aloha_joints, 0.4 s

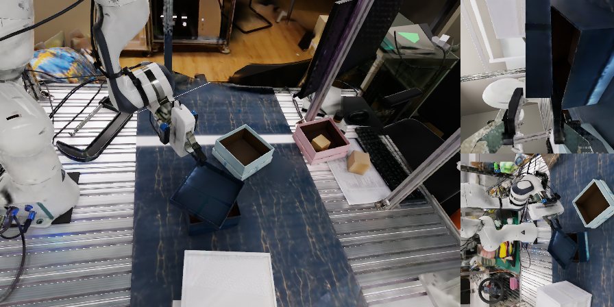R joints 40 19 -5 -146 -80 101 -56, 422 19 123, 47 -86 -18, -2 19 -98, 28. Camera 317 -508 773, 22 63 -74, 97 -17 15
[0.704, 0.332, -0.080, -2.554, -1.396, 1.760, -0.976, 0.34]

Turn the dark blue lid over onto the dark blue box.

[0.713, 0.153, -0.062, -2.602, -1.375, 1.653, -1.150, 0.27]
